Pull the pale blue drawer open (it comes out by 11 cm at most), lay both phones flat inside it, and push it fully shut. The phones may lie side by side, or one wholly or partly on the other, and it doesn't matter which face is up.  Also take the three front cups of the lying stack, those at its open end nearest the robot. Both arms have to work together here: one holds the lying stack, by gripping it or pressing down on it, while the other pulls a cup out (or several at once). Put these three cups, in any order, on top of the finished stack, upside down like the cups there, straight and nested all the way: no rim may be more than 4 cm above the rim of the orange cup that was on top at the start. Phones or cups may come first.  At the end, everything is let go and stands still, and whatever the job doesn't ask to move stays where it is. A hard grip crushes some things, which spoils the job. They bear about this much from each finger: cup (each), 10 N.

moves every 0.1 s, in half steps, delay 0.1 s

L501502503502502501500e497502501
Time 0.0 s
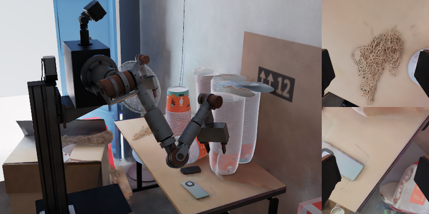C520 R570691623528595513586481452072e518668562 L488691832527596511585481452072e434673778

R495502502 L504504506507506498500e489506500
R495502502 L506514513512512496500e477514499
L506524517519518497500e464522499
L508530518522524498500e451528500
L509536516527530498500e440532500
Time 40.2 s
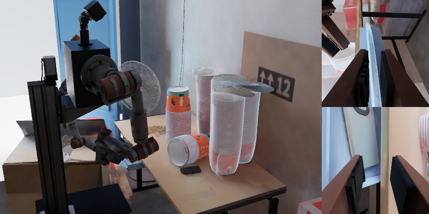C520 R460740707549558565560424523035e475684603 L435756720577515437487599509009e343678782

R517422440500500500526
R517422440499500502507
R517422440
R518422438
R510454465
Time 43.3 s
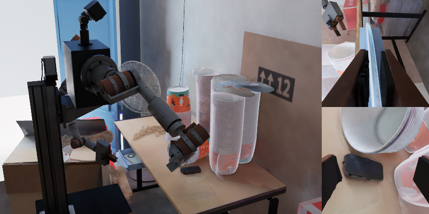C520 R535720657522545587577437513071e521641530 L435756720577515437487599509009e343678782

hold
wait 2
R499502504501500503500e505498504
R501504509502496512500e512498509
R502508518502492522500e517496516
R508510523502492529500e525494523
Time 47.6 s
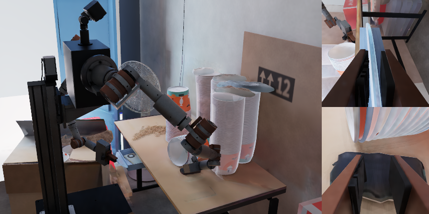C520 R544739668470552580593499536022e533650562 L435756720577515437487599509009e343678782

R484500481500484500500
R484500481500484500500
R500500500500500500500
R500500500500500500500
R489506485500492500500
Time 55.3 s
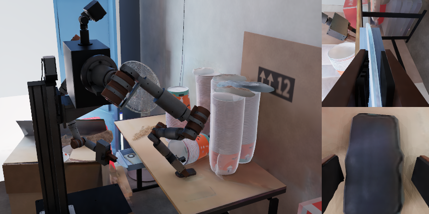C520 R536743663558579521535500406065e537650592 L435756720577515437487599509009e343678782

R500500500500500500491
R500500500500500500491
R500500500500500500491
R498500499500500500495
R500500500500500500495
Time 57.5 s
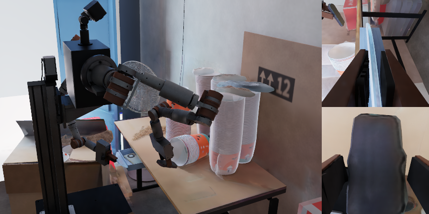C520 R511717644523596518547506412059e548631579 L435756720577515437487599509009e343678782

R483524580504492495500e477554558
R466534613508490497500e462578580
R446538636508492497500e440594597
R423538650508494497500e413606610
R398534653506496500500e388608613
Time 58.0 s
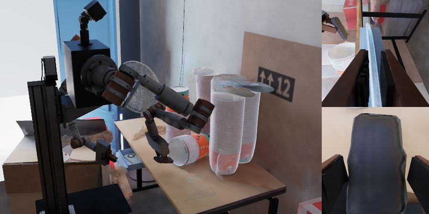C520 R504724671526593524553507415059e537646596 L435756720577515437487599509009e343678782

R378526645504498506500e367600608
R366518632500502511500e351586604
R360510610495504513500e341566596
R358502588492504514500e342546584
R364496566490504515500e354526569
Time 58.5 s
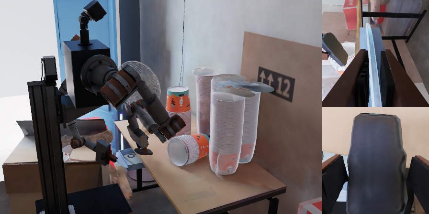C520 R474729704522595524552509415058e504668622 L435756720577515437487599509009e343678782

R383490546490502515500e376510556
R411488529490502513500e409502539
R445494515494502509500e444498523
R476496507e477498508
R495500502
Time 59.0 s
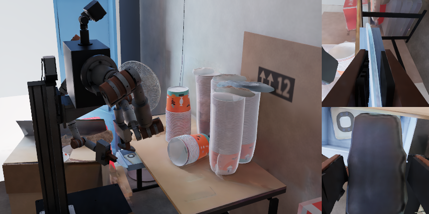C520 R452728714513598516549508413058e479671634 L435756720577515437487599509009e343678782

hold
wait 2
R502510501
R506522502
R508526501
R506516500
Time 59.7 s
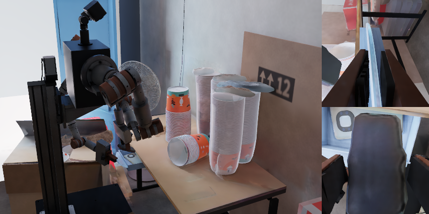C520 R452730714513598517549508413058e478671634 L435756720577515437487599509009e343678782

R506518500
R507524503
R507526503
R506516502
R506518500
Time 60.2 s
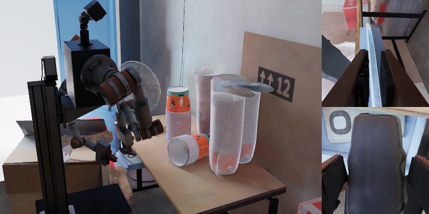C520 R454736715513598516549508413059e478672633 L435756720577515437487599509009e343678782

R507524503
R508526501
R504516500e509496504
R506516502e507496505
R509522504500500496500
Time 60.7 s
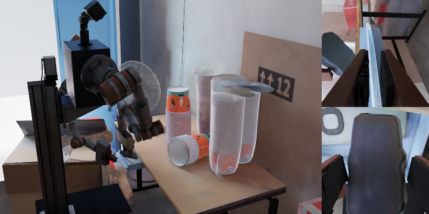C520 R455742715512598516549508413058e479672632 L435756720577515437487599509009e343678782

R510524502
R511520504504500491500
R517520507507500483500
R519518507507500481500
R517516507506500485500
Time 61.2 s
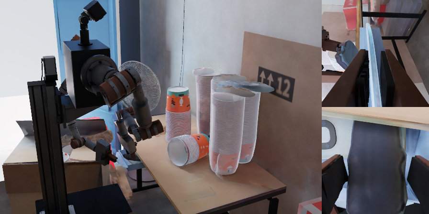C520 R460747717522596519550506413058e478672632 L435756720577515437487599509009e343678782

R519514507505498487500
R520512508507500488500
R515514506510500485500
R510518502513500479500
R503520499517500474500
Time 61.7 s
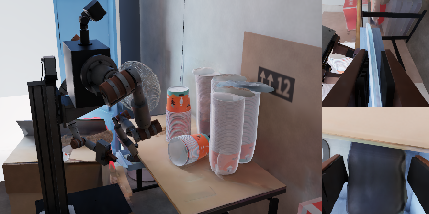C520 R465751718536590527550506414058e476673632 L435756720577515437487599509009e343678782

R496520499518500471500
R494512498509500484514
R494502500501500496508e484506491
Re492506493
R497502497
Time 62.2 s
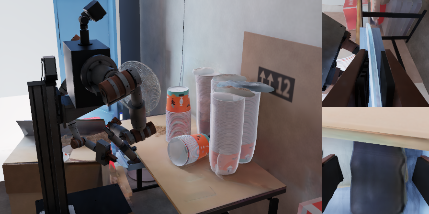C520 R465754718549580534551505414067e470674630 L435756720577515437487599509009e343678782

hold
hold
hold
R496474499
R493446497
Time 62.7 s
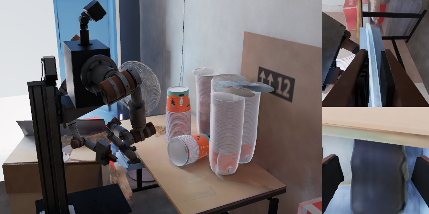C520 R465753718549580534551505414067e470675630 L435756720577515437487599509009e343678782

R500436485497496497500
R507434471492492493500
R520434454487490484500
R529430443485488479500e526508478
R531430439483486478500e527508476
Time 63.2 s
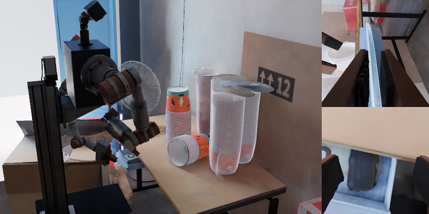C520 R466736710554579531556494417067e476675627 L435756720577515437487599509009e343678782

R530432436482486480500
R531430437482486480500
R533430440483486478500
R517460468492492488500
R505490493
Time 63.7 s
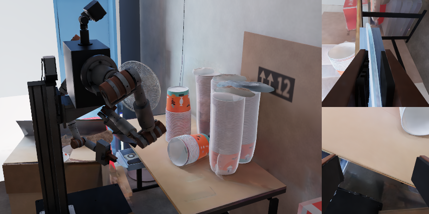C520 R473719694564572526562471427067e484675624 L435756720577515437487599509009e343678782

hold
hold
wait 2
R512496498497494492495 L507500503
R523492496493486484495 L513500505
R528492494491484484491 L512500507
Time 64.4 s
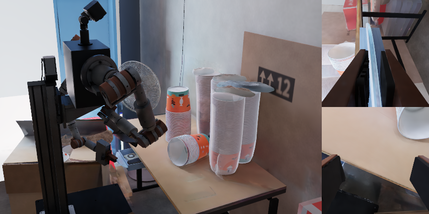C520 R475718693566570527563467430063e486675624 L435756720576515437487599509009e343678782

R519494497496492490491 L509500504
R517494496496492490491 L509500504
R524494494493486486491e514502486 L513500505
R528492494493484484491e519502484 L517500507
R517496494495492491491 L511500504
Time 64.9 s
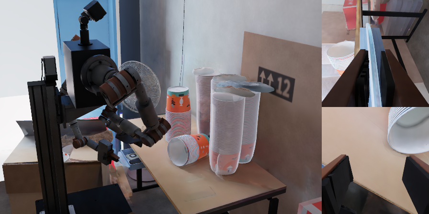C520 R482716692571563531566454440047e492674623 L438756721576515437487599509009e344679783

R517496496495492491491 L509500504
R523492496493488484491 L513500505
R526492493492484482491 L515500506
R517494496496490490494e512502485 L509500504
R519494497495492491500e512502485 L509500504
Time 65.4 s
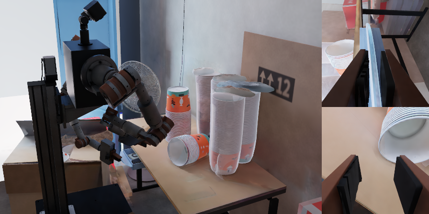C520 R487714690575556535566444450031e497672622 L442756722576515437487599509009e346680784

R524494494493488486500 L513500505
R528492494493484484500 L517500507
R516494498496490490500 L509500504
R519494497496492490500 L509500504
R524494494493488486500 L513500505
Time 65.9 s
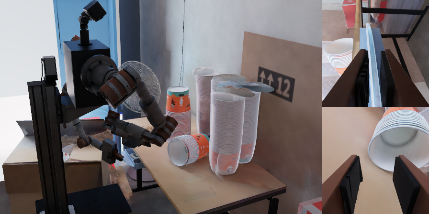C520 R492713689577550540564435460030e502671619 L444756723576515437487599509009e348681785

R528492494491486484500e528492483 L517500507
R517494496496490490500e515498484 L511500504
R517496494496490490500 L509500504
R524494494493486486500 L513500505
R528492494493486484500 L517500507
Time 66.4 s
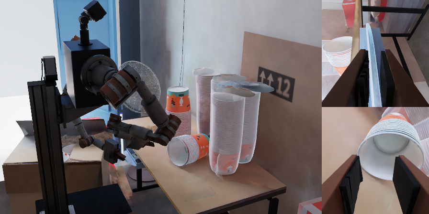C520 R497711688577544546560425471030e508669617 L448756725576515437487599509009e350682786

R519494497496492490500 L509500504
R518494498496492490500 L509500504
R523492496493486486500 L513500505
R526492493491484484500 L517500507
R517494496496492490500 L509500504
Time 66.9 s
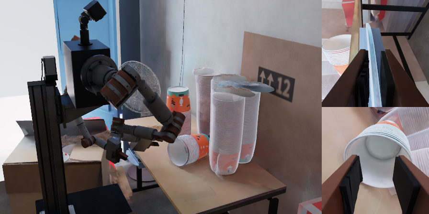C520 R503709687577537552553417482030e515665616 L451756726576515437487599509009e352682787

R519494497496492490500 L509500504
R524492494493486486500 L513500505
R528492494493486484500 L517500507
R519494497496492490500 L511500504
R517494496496490490500 L509500504
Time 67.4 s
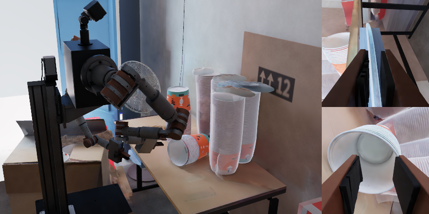C520 R509708685575532558544411491030e522660614 L454756727576515437487599509009e354683788

R521494495494488487500 L511498504
R524492494493488486500 L513498505
R519494497494490489500 L511500504
R519494497496492490500 L509500504
R517494496496492490500 L507500503
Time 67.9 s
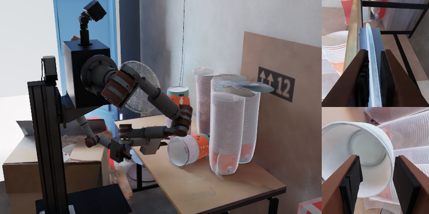C520 R513706684572527564535406500030e527656613 L457756728576515437487599509009e355684789

R514494497497492492500 L507500503
R514496497497492492500 L507500503
R514496497497494492500 L507500503
R512496498497494492500 L506500502
R507498498498494495500 L504500501
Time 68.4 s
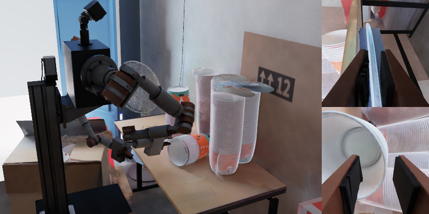C520 R517705684570524568528404505030e531652612 L459756729576515437487599509009e357684789

R507498498497496497500 L504500501
R507498498497496497500 L504500501
R507498498498496495500 L504500501
R507498498498496495500 L504500501
R507498498 L504500501
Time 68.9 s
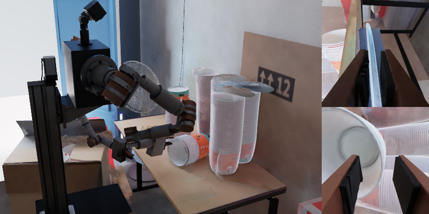C520 R519705683568523570524403509030e533650611 L460756729576515437487599509009e357684789

R507498498499498497500 L504500501
R505498498500498496500
R504498500500498496500
R504498500497496497500 L502500501
R504498500 L504500501
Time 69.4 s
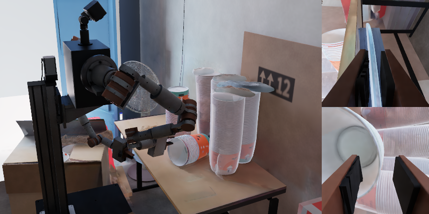C520 R520704683566521572521403510030e534648611 L460756730576515437488599509009e358684790

R505498498499498497500
R504498500 L502500501
R504500500499498497500 L504500501
R505500498499496497500 L504500501
R505498498497496497500 L502500501
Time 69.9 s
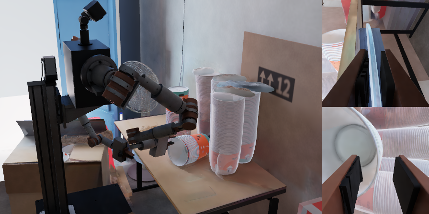C520 R521704683565521573518402512030e536647610 L460756730576515437488599509009e358684790

R504498500 L504500501
hold
hold
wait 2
L502500501500500500514
L502500501500500500510
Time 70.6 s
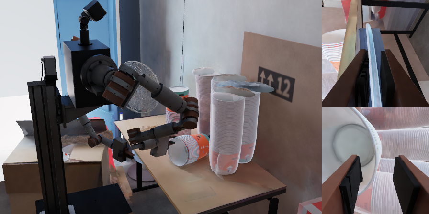C520 R522703683565521574517402513030e537646610 L460756730576515437488599509013e358684790

hold
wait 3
L489498500
L476496501
L470498501
L481500499
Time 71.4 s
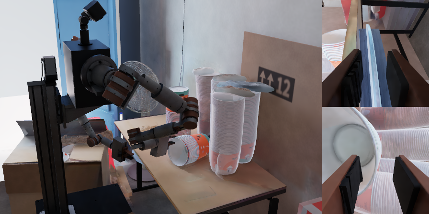C520 R522703683565521574517402513030e537646610 L458756730576516437487599509020e356684790

L479490498
L470478499
L475448499499498502500
L488422497
L501410498490492509500
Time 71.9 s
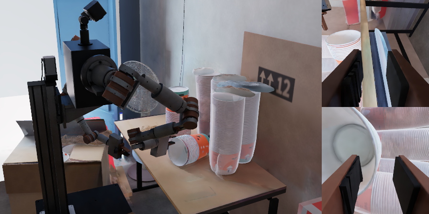C520 R522703683565521574517402513030e537646610 L454748730577516438487599509020e347680791

L512408498481488516500
L514406497477486519500
L518404498479484522500
L519404497479484522500
L519404497477484521500
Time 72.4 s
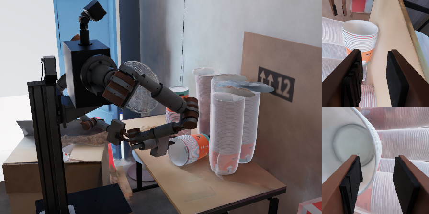C520 R522703683565521574517402513030e537646610 L458723730581520445471595491020e334673793

L510444497487492512500
L501482498
hold
hold
hold
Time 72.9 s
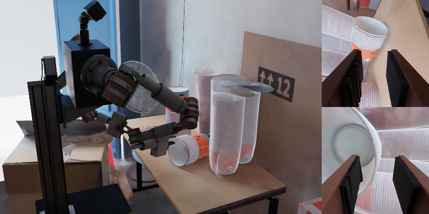C520 R522703683565521574517402513030e537646610 L459713729583521448465592481020e331671792

L507502498497498501500e505504498
L525504497493498508500e520514497
L550504494486496514500e541528499
L574502493483494517500e563540499
L592498489475492520500e582546498
L607490486471490523500e598548498
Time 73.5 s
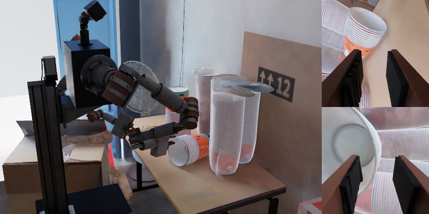C520 R522703683565521574517402513030e537646610 L471715729582525448455584469020e341677793

L616484484473490526500e612546499
L619476483473488526500e622540501
L618466480470488527500e629532502
L611458480473488526500e629522500
L602454480474488526500e625514500
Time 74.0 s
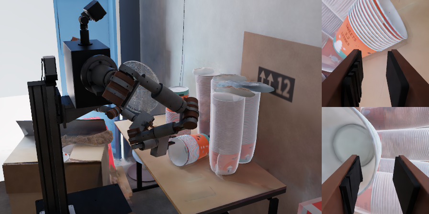C520 R522703683565521574517402513030e537646610 L500711725580533450441557443020e370687792

L591452482478488523500e617504499
L577452485482488519500e603498500
L561458488486490514500e585494502
L544466492491492512500e565492500
L526478495495496507500e539494498
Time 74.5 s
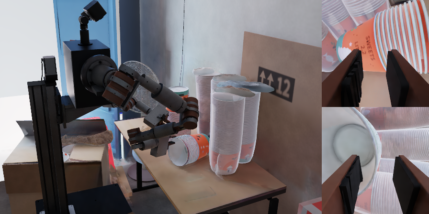C520 R522703683565521574517402513030e537646610 L520700721578540453439533428020e396688793

L510488496e515498500
hold
hold
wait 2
L505502498499500502500e509498499
L522504489495498507500e529494497
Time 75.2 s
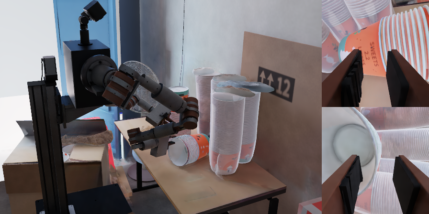C520 R522703683565521574517402513030e537646610 L523698721578541453439531427020e402687792

L541502478491494512500e558488495
L560498472490490515500e583480492
L574494471489488517500e601470490
L581490474488486519500e610460490
L586484478490482520500e613450487
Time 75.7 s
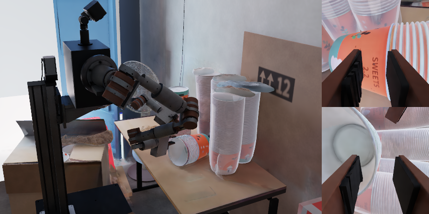C520 R522703683565521574517402513030e537646610 L537699715576548455443515419020e419682791

L586474485491480518500e607444485
L580470493492480514500e596442486
L569470499496482511500e578446488
L553472502497486507500e559456491
L532480502499490504500e535472494
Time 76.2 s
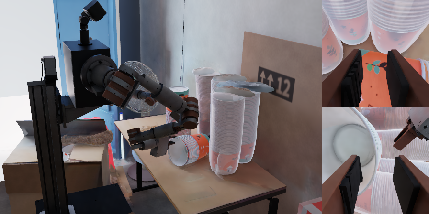C520 R522703683565521574517402513030e537646610 L557694713575556465457500410020e443670788

L513492501e513490499
hold
hold
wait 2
R510502508501498498495 L498508499
R517504516501498498495 L499516497
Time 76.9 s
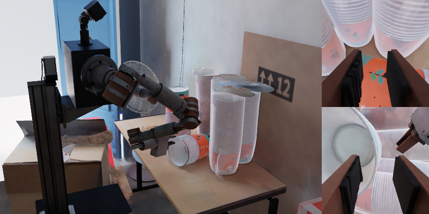C520 R522704683564521574517402513029e537645610 L559693713576557467460500408020e447666787

R522502515 L499520497
R513500510 L498514499
R511502511 L496514499
R513504511500498500500 L497518497
R513502511 L499520497
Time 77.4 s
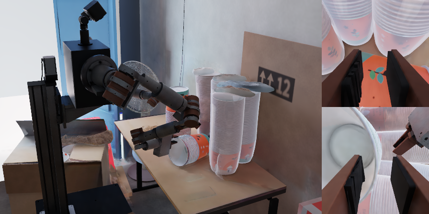C520 R525704686563520575516402513026e538644610 L559696713576557467460500408020e446667786

R510500506 L498514499
R509500506 L498512499
R508500507 L499512497
R509500506 L498514499
R507502505 L498512499
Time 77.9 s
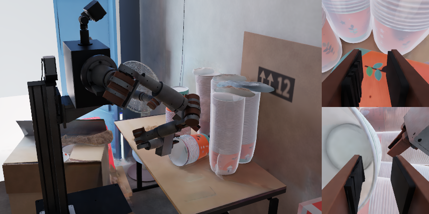C520 R528705688563520575515402513026e539642611 L559700712576557467460500408020e445668785

R507502505 L499512497
R507500505 L499508497
R507500505 L498506499
R507500505 L500506500
R507500505 L500506500
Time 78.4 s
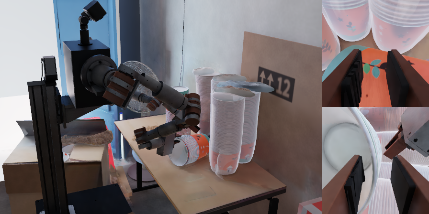C520 R529705690563520575515402513026e539641611 L558702711575557467460500408020e444669784

R505500504 L500504500
R505500504 L500504500
R503500503
R503500503 L499504502
R503502503
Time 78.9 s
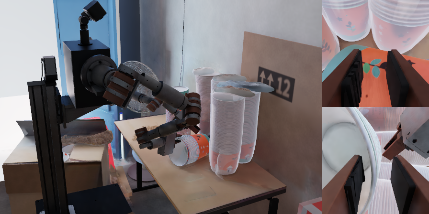C520 R531705691563520575515402513026e539641611 L558703711576556467460500408020e444669784

R503502503 L500504500
R505500504
R506500502 L499504502
R506500502 L499504502
R503500503 L500504500
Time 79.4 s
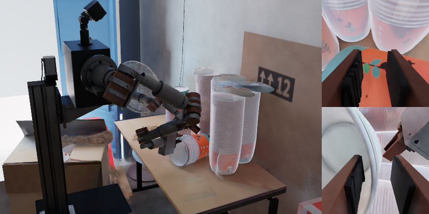C520 R532705691563520575515402513026e539641611 L559703711576556467460500408020e444669784

R503500503 L498504499
R503500503 L498504499
L500504500
hold
hold
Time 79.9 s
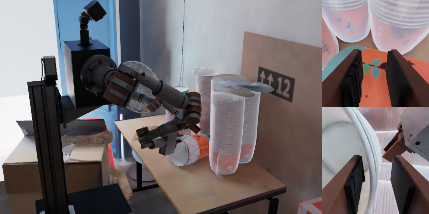C520 R532705692563520575515402513026e540640611 L559703711576556467460499408020e444669784

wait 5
R503500499
R503500497
R503498497 L497500501
R503498497
hold
R503500499500498500482
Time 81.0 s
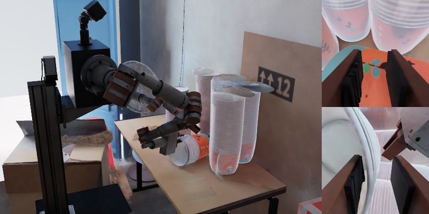C520 R533705692563520575515402513026e540640611 L559703711576556467461499408020e443669784

R500500500500498500482
R501500498500500500495
hold
hold
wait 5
R499500502500500500511
